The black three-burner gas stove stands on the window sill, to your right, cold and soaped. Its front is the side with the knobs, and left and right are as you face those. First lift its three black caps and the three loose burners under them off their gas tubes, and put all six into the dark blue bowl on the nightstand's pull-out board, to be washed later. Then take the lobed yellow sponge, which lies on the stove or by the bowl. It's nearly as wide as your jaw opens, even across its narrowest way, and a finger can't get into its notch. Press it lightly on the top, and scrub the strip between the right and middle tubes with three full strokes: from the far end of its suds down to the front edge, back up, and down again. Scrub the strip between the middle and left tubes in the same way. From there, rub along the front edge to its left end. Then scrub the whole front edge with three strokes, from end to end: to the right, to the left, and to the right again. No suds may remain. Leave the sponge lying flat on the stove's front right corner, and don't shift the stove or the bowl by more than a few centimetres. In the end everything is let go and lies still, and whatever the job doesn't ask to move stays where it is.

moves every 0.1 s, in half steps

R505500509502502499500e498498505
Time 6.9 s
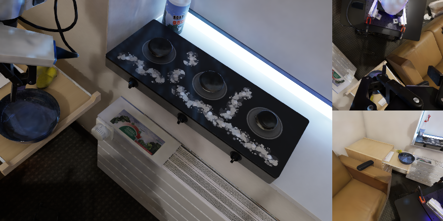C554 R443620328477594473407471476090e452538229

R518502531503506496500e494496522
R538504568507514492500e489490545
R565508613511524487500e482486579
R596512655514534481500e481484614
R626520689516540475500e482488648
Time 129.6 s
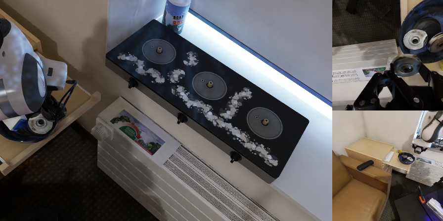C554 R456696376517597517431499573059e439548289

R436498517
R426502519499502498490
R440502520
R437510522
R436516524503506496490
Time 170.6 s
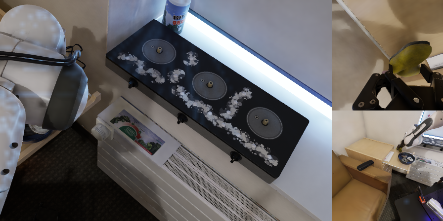C554 R433720437483589543407500463065e460594323

R548330480497506499490
R585352468497510499490
R614374462500514500490
R631392459500514500490
R635402459500514500490
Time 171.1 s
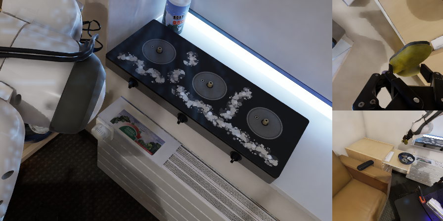C554 R450692436487588545404501471065e468575312

R620420465500510500490
R604432469500506500490
R588444474502504499490
R562460479
R565472482503506501490
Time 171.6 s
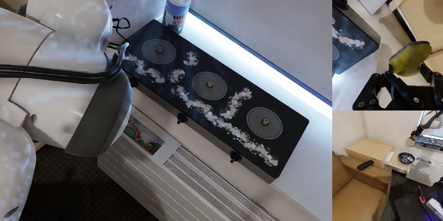C554 R469682432490588546403501477065e476568304

R573480482504512500490
R587484484504516500490
R574484489506514499490
R581484489508516498490
R584484490508516498490
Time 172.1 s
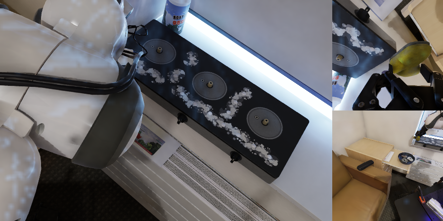C554 R483682430494588547401501485065e479567302

R594486489509518500490
R579486490509516500490
R585486492509516500490
R586488493509518500490
R595488493509518500490
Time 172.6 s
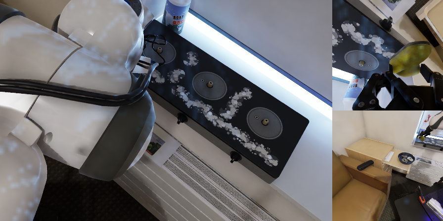C554 R498682427499587549400502495065e482568300

R579488497509516500490
R584488499511516499490
R589490503511518499490
R599492505511520499490
R583492509509518500490
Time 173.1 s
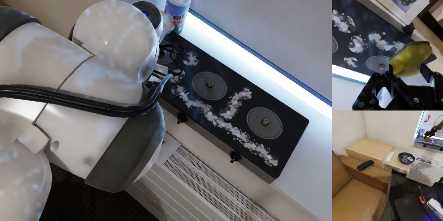C554 R513681424505586551400503504065e485568298

R586494511509518500490
R592496513512518500490
R601496513512520500490
R587498513512516500490
R592498513512518500490
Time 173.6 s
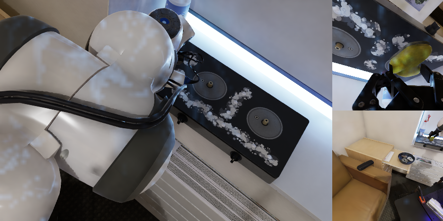C554 R528681422510585552401503514065e488570297

R595498514512518500490
R604498513511520499490
R588498515511516499490
R592498513511518499490
R595498514512518500490
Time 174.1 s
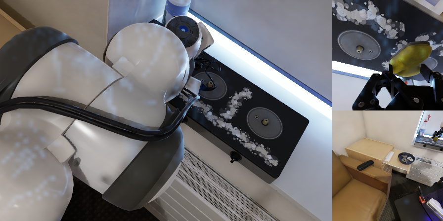C554 R542682421515584552403503523065e492573297

R605498512511520499490
R592498513511518499490
R594500512511518499490
R595502511511518499490
R606500510511520499490
